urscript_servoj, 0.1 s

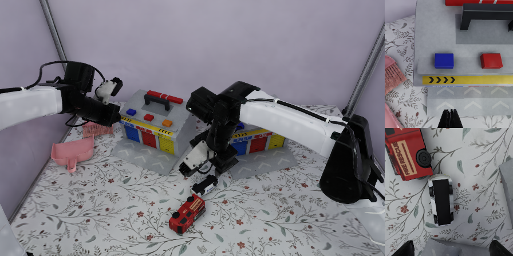R joints 50 140 137 -76 -2 -81, 323 8 112, 12 19 -98, 73 65 21, 74. L joints -8 102 77 -25 13 12, 465 293 165, 61 -31 -73, -44 -90 2, 0. Camera -173 39 657, 77 2 -64, 2 -100 -1
servoj([0.8791, 2.4430, 2.3997, -1.3205, -0.0369, -1.4197]) # right
rq_move(59) # right
servoj([-0.1427, 1.7721, 1.3487, -0.4328, 0.2197, 0.2096]) # left
rq_move(255) # left

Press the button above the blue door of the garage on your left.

servoj([0.8923, 2.4440, 2.3994, -1.3769, -0.0136, -1.4297]) # right
servoj([-0.1329, 1.7343, 1.3565, -0.4065, 0.2178, 0.2011]) # left
